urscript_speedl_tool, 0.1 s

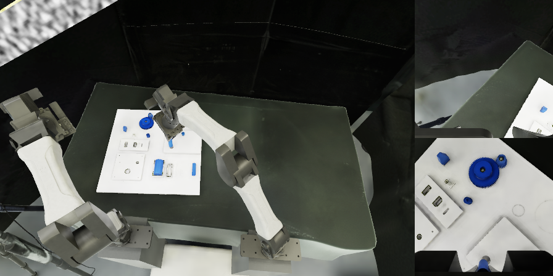R -124 823 482, -38 90 21, 73 15 67, 13. L -453 665 393, -44 68 59, 80 -1 60, 72. Camera 899, 2 86 51, 100 -3 0

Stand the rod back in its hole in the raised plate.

speedl(in_tool([0.000, 0.000, 0.000, 0.00, 0.00, 0.00]), a=5) # right
rq_move(255) # right
speedl(in_tool([0.000, 0.000, 0.000, 0.00, 0.00, 0.00]), a=5) # left
rq_move(0) # left
